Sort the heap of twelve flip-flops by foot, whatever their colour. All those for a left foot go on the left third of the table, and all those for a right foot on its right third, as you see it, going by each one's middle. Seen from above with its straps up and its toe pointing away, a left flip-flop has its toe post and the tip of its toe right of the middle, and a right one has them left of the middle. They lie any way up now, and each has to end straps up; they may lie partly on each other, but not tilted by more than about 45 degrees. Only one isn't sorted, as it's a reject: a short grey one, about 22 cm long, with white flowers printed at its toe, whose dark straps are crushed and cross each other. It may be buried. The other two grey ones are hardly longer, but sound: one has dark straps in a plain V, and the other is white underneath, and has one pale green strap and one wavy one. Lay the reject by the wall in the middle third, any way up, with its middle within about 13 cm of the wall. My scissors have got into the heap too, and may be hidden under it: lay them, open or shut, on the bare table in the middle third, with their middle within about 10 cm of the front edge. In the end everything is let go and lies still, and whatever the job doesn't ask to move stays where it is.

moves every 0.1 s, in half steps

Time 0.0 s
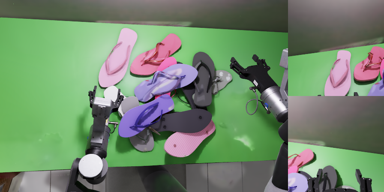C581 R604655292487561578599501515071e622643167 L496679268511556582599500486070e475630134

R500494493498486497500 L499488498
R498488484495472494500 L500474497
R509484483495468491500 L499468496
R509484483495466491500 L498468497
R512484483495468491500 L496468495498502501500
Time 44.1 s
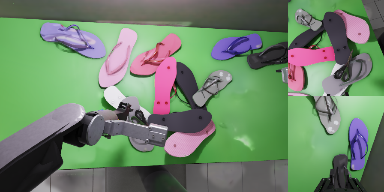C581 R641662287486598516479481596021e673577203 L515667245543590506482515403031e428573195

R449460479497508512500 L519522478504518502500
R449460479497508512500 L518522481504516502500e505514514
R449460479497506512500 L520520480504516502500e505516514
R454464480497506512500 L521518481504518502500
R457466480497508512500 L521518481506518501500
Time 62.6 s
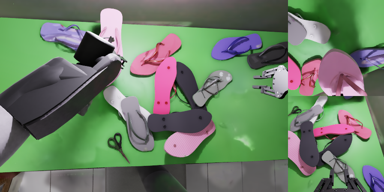C581 R604642271444582509517500599021e676575193 L500664292515594530411500545008e440572219

L438476498503464500493
L436484499502464499493
L435498497500464500493
L433504498501464502493
L438518495500462500493
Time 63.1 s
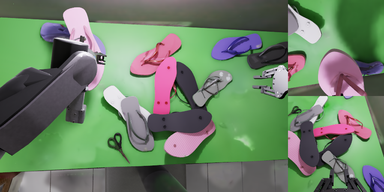C581 R604642271444582509517500599021e676575193 L484662291504594535401499512008e435572211

L438530492500462500493
L447546490500464500493
L455556491498464501493
L470566490497464500493
L482570493497464500493e512538516
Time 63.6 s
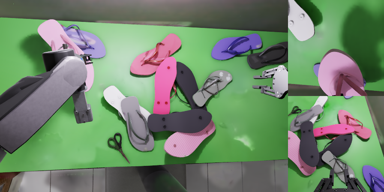C581 R604642271444582509517500599021e676575193 L472674291492594534403500478008e434576210

L492574493497464500493e517544522
L501572494499464498493
L501572494498464501493
L502570496498464501493
L503570498498474501493
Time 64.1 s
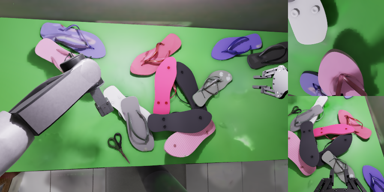C581 R604642271444582509517500599021e676575193 L471691290481594529415500447008e440586216

L503570498498482501493
L502558496499490498493
L502544496
L499534498
L500530500
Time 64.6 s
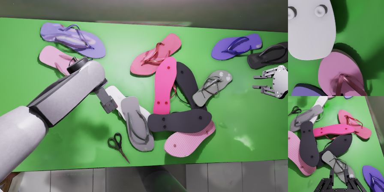C581 R604642271444582509517500599021e676575193 L472703290480594528419500442008e444592220

L499518498500500503515
L499508498500500503515
L500502497500500500511
hold
hold
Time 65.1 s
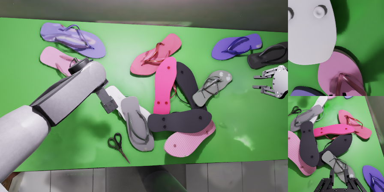C581 R604642271444582509517500599021e676575193 L472704290480594528419500442020e444592219

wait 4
L507460490
L515420481
L514396492e464464470
L511392501e470466470
L506434505
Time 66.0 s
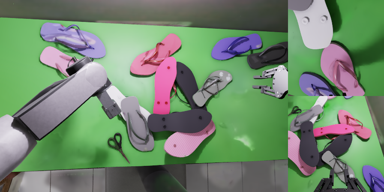C581 R604642271444582509517500599021e676575193 L474686286479594527419499442020e439586215

L505476506
L500496500
hold
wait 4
R477510487499504498511 L504480482497488490500
R456520473499506498511 L508462464494476482500
